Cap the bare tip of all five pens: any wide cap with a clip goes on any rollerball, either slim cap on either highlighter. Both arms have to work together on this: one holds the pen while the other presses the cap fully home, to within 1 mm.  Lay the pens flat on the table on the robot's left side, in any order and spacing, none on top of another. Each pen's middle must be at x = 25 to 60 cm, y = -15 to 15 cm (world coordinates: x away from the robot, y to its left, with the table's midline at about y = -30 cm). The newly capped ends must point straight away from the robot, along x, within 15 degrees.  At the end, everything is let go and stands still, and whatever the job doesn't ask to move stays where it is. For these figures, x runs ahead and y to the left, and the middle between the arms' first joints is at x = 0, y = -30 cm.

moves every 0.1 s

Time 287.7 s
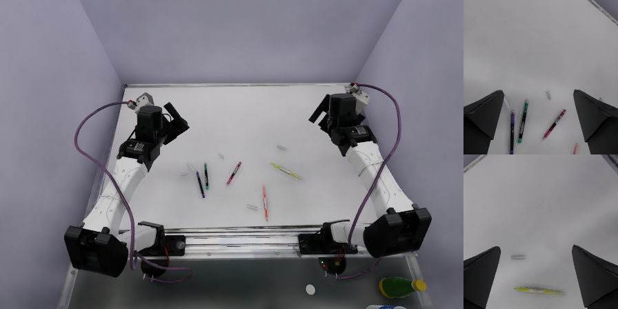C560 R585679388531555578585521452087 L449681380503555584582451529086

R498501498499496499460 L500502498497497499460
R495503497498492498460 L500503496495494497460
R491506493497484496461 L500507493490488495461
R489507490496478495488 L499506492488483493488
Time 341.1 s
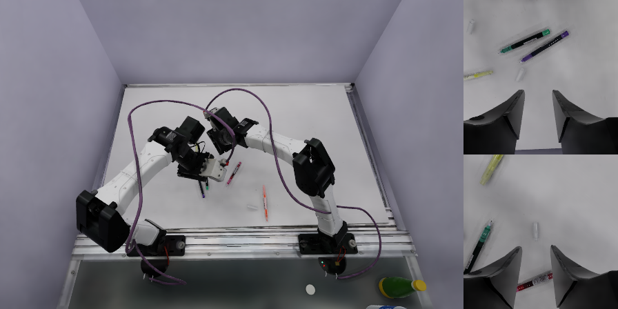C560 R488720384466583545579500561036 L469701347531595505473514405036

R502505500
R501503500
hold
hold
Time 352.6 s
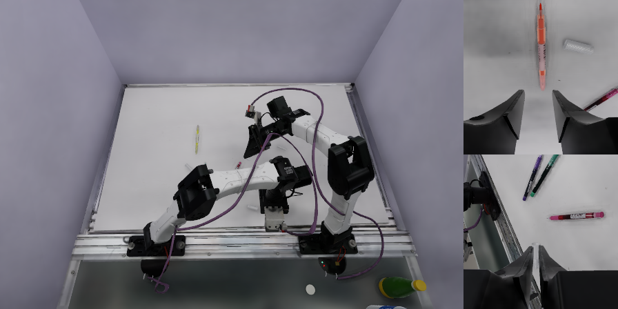C560 R511705367418555488541572556009 L534721330499600493400499497036

L498525500
L495532499
L495531499
L497525500
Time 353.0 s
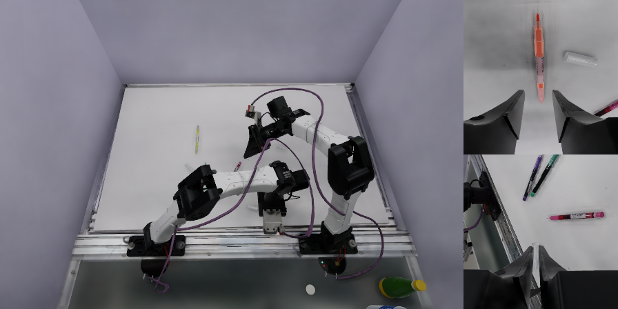C560 R511705367418555488541572556009 L533727330498600493400498497036

L498521500
L498519500
L496518500
L495518499
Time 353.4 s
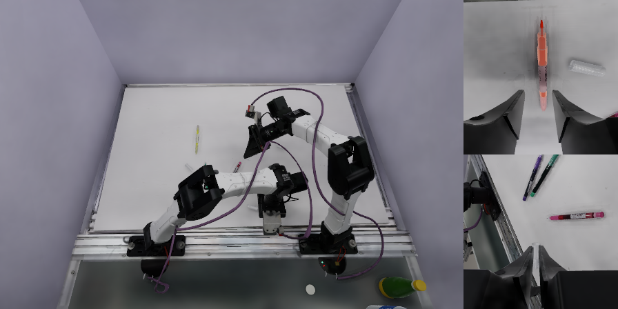C560 R511705367418555488541572556009 L534732330500600493400500497036

L495517499
L495517499
L494514499
L493513499
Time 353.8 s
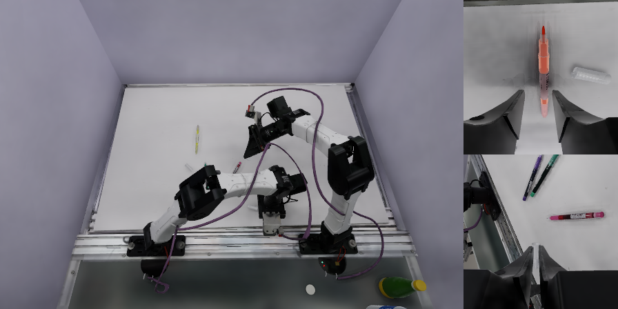C560 R511705367418555488541572556009 L534734330500600493400500497036

L493511499
L494509499
L493509499
L492508498
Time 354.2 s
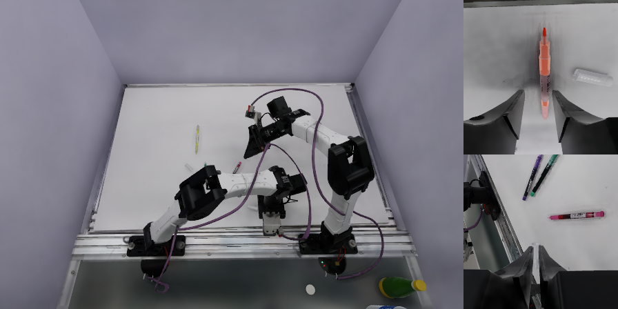C560 R511705366418555488541573555009 L535735330501600493400500497036

L492508498
L492508498
L493506499
L497503500
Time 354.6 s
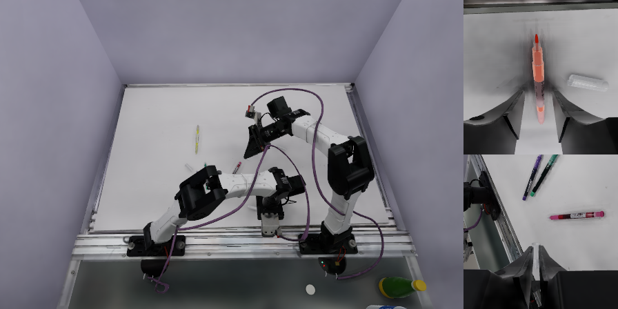C560 R511705366418555488541573555009 L533737330499600493400499497036

L498501500
hold
L499501500499500500464
L499501500499500500464
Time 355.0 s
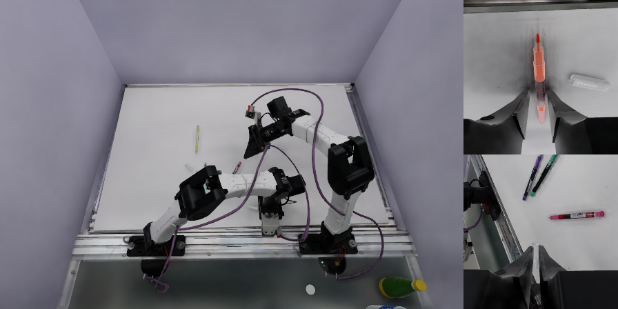C560 R511706366418555488541573555009 L533737330499600493400499497016

L499501500500500500476
L501501499500500500492
L501501499500500500492
L500501500500500500492
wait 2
R501500500497501502493 L500496500
R501500500495502505493 L500491500
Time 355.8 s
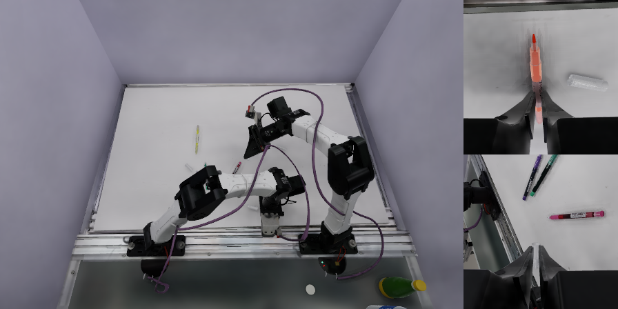C560 R511706366418556488541573555009 L533737330499600493400498497009

R502500499489504509493 L498478501500499499492
R502498500486506513493 L496464503
R501495502487505513493 L486456510500495498492
R498493502491503512493 L479449516501492496492
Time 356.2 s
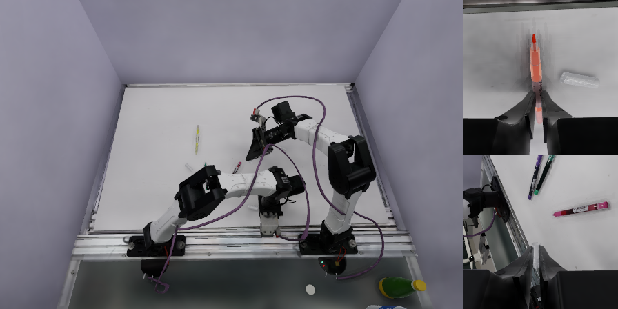C560 R513708366414549487540581543009 L531734330497600492400496496009

R496491502494501510493 L475446521502490494492
R496492501497500508493 L469448524503488494492
R497494501498500506493 L465456523502488495492
R498495502499500505493 L462463522502487496492
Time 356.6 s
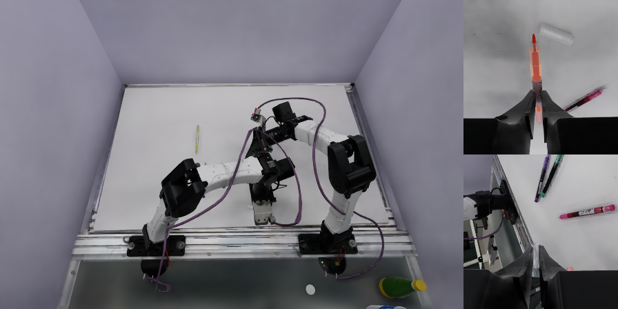C560 R512707366412545487537584540009 L524724337502600494401502488009

R498495502499499504493 L471470517502489497492
R499495501499499504493 L473470519502488497492
R499497501 L473468521503487496492
R499498501 L467467526503485496492
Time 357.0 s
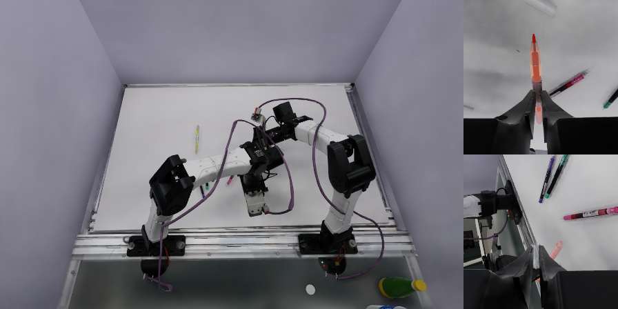C560 R512706366410542486534586538009 L515718344505600496403504477009

R499498501 L471470521503487496492
L473469523503486496492
L474471524503485496492
L470472528503483496492
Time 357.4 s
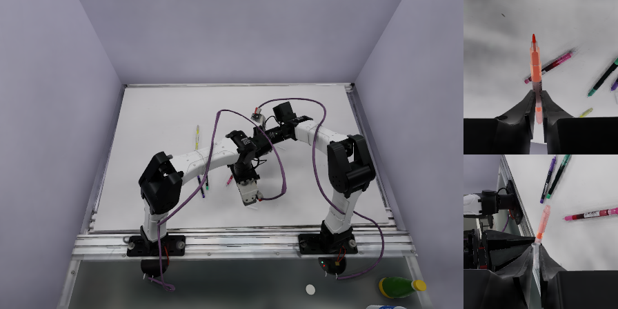C560 R512706366410541486533586538009 L507714352508600498407506464009

L470470536504480494492
L472468540505479493492
L479469535505481493492
L488472535506481492492
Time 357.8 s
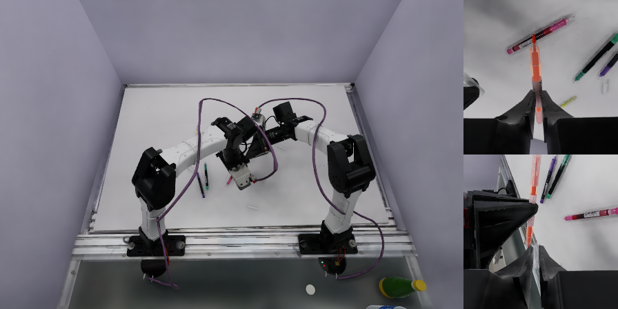C560 R512706366410541486533586538009 L498712362510600501414509449009

L493475532506482492492
L496480530505483493492
L498483528504485494492
L501487526504487494492
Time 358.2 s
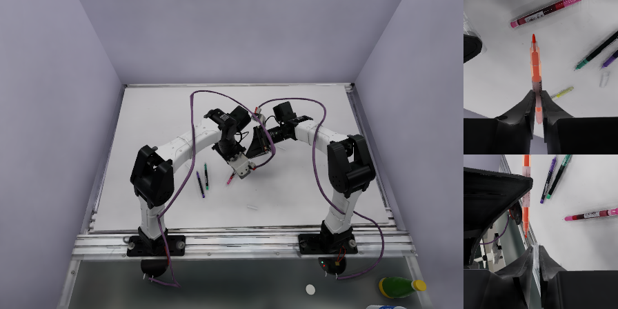C560 R512706366410541486533586539009 L495708371513599506424514437009

L503490523504489495492
L504490520504490495492
L506488519504491495492
L506488519504492495492
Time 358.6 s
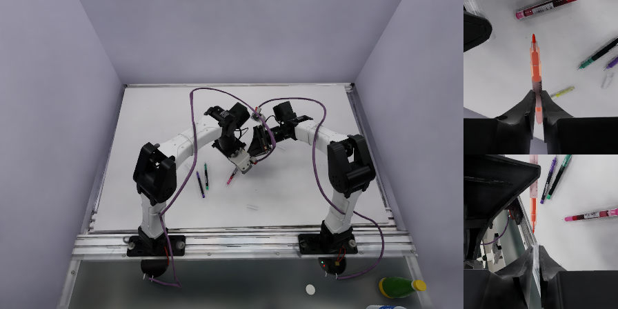C560 R512705366410541486533586539009 L494709374514599507428514432009

L505488519504492495492
L504489519504492495492
L504488516504493495492
L505487513504494496492
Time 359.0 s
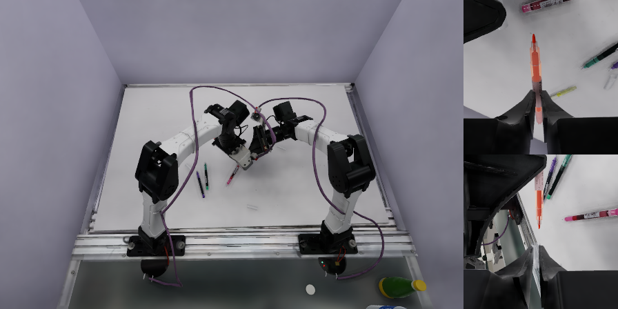C560 R512705366410541486533586539009 L494710377514599508432516429009

L505486510504496496492
L505486509504497496492
L505487509504497496492
L505487508504497496492
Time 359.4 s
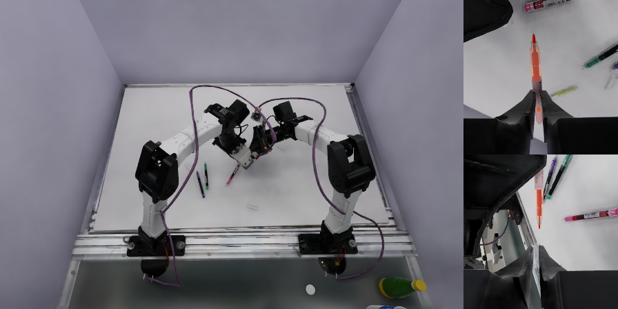C560 R512705366410541486533586539009 L495709378515598509433517428009

L504488508503497497492
L503491506502498498492
L501495503
hold
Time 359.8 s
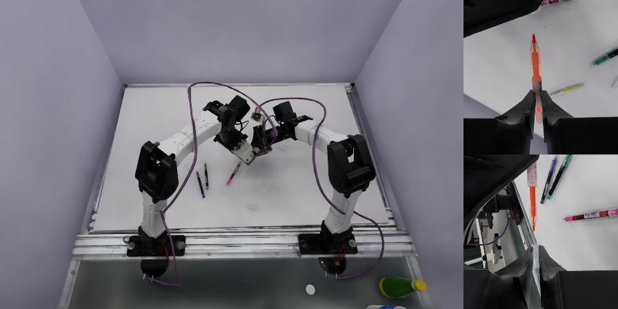C560 R512705366410541486533586539009 L496706380518598513435521427009

L498503498
L498503498
L498503498
L498502498
L498503498
L498502498
L499502498
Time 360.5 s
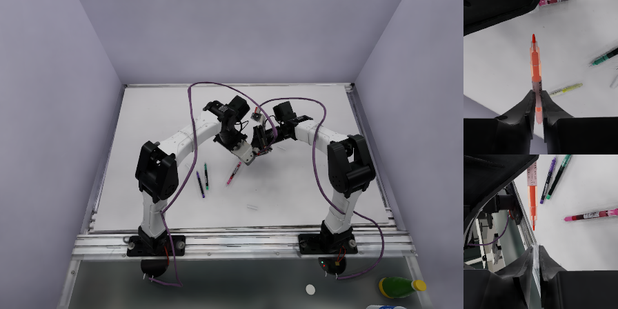C560 R512706366410541486533586539009 L496706380517598512435521427009

L499501499
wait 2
R498500502
R495500503
R494500504500501499493
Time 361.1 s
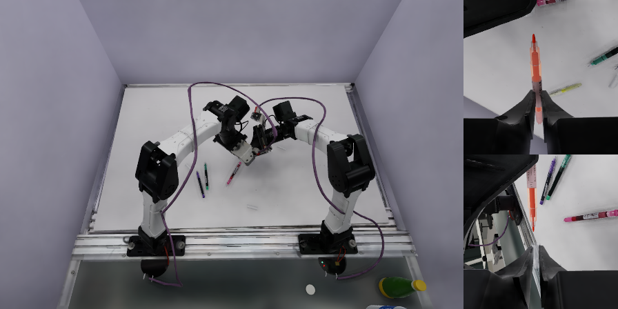C560 R511705367410542486534586538009 L496706379517598511435520427009

R494500505
R492499506
R491499505
R492500503
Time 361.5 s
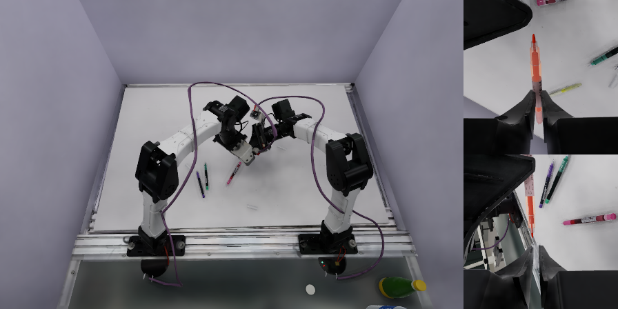C560 R510705368410543487535586537009 L496706379517598511435520427009

R495500501
R496500501
R496499501
R496499501
R497499501
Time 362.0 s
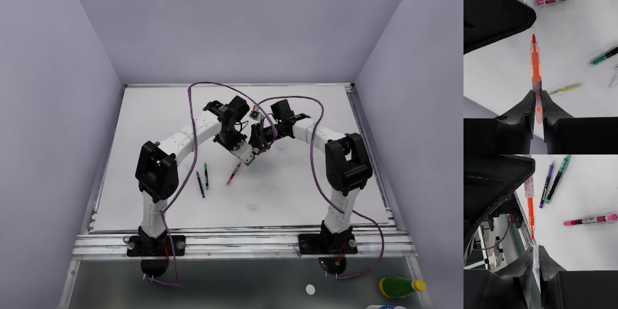C560 R510706368411543487536586537009 L496706379517598511435520427009

R497499501
R498500501
hold
hold
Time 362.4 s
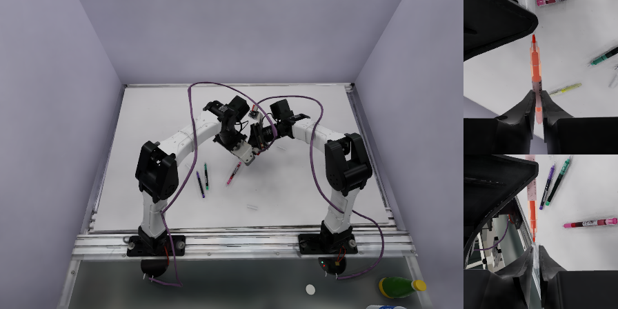C560 R509705369410542487535586538009 L496706379517598511435520427009

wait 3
R502501498
R504500497
R504501496
R503501495
R502501495
R501500495
R501500496
R500500497
R500501497
R500501497
R500500497
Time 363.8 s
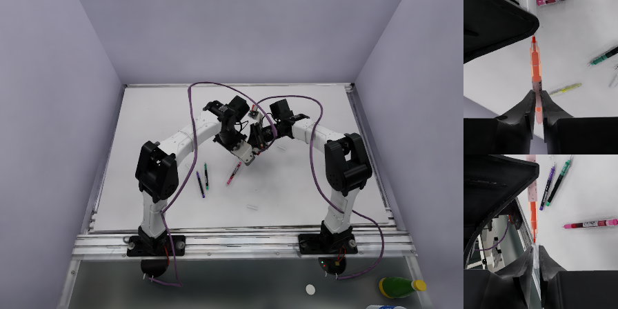C560 R509705369410542487535586538009 L495706380517598511435520427009

R501500498
R501501497
R501501498
R501501498
R501501498
R501500498
R501501498
R501500498
hold
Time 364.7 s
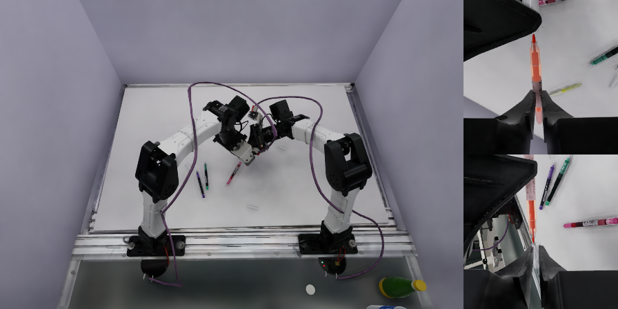C560 R509706368410542487535586538009 L495706380517598511435520427009

hold
R500498500
R500498500
R500498500
R500498500
R500498500
R500498500
R500498500
R500498500
R500498500
R500498500
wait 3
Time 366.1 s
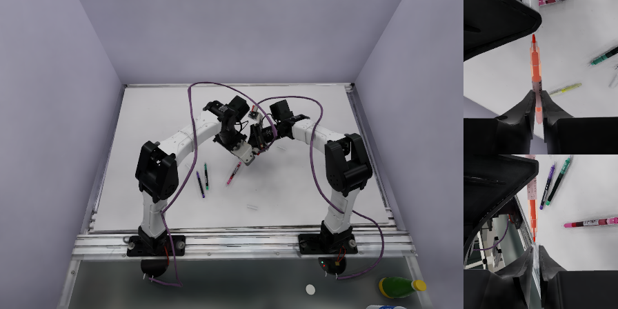C560 R509706368410542487535586538009 L495706380517598511435520427009

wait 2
R499500501
R497500502
R497500502
R497500503
R496499504
R495500506
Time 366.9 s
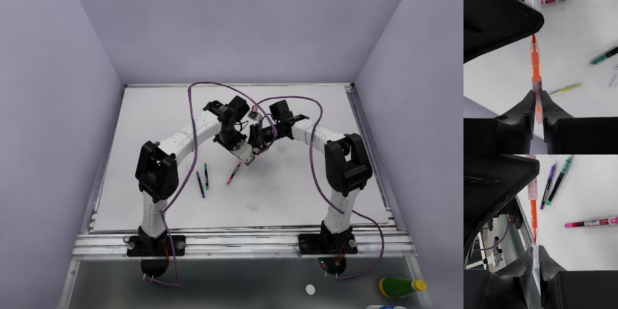C560 R508705368410542487535586538009 L495706380517598511435520427009

R492499508
R490499511
R489499514
R488501515
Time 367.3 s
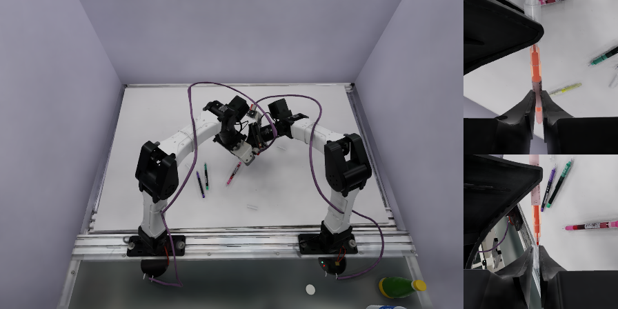C560 R507705369411543488536585538009 L495706380517598511435520427009

R486501516501500501493 L505501495499501498492
R485499519504500502493 L510502491497502496492
R485497523507500503493 L517502484494504493492
R485494526510500505493 L520501480492505491492
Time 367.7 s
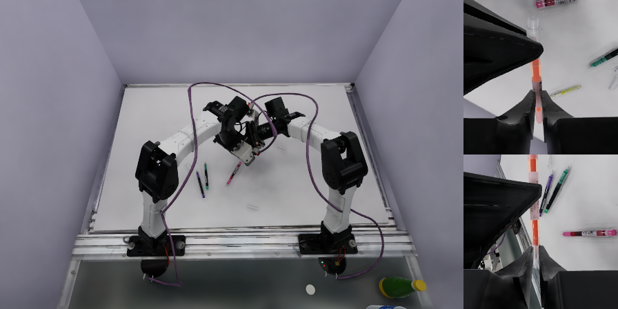C560 R505705371411544488537584539009 L496707379518598511435520427009

R486493525510500505493 L521501480492505491492
R487492526512501505493 L525501475491506490492
R486490528513501506493 L528500471489507489492
R486490530514501506493 L531500469488507488492
